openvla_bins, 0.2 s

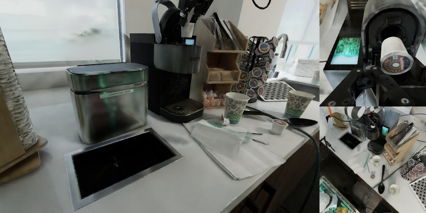R 95 -287 533, -30 69 66, -76 24 -60, 50. Camera 315, 4 -91 -41

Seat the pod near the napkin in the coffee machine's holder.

127 133 130 128 128 128 29
